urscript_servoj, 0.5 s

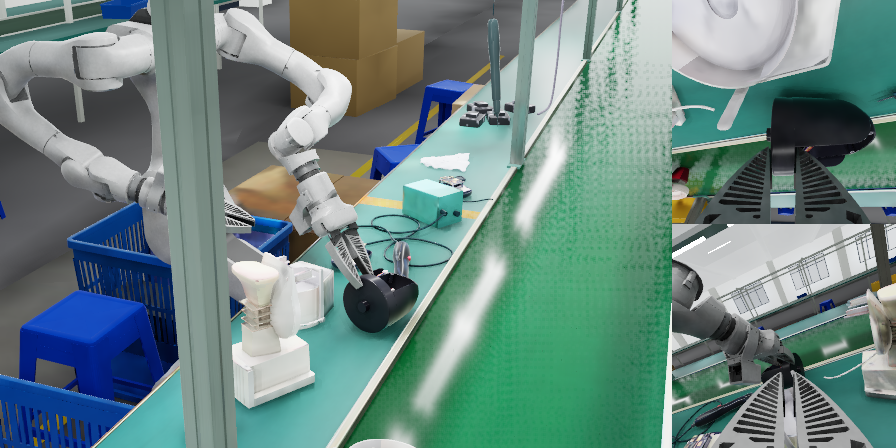R joints -172 -1 5 -149 26 12 13, 292 -223 219, 97 10 -21, 2 -93 -36, 12. L joints 21 11 87 -97 67 -16 -74, 539 -180 118, 59 -22 -77, 30 95 -5, 31. Camera 1085 -1673 888, -35 86 -38, 93 38 0
servoj([-2.9962, -0.0150, 0.0791, -2.6038, 0.4498, 0.2142, 0.2203]) # right
rq_move(229) # right
servoj([0.3652, 0.1997, 1.5256, -1.6966, 1.1701, -0.2728, -1.2921]) # left
rq_move(189) # left

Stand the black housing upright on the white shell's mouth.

rq_move(131) # right
servoj([0.2919, 0.2436, 1.5697, -1.7830, 1.1019, -0.2240, -1.2985]) # left
rq_move(148) # left
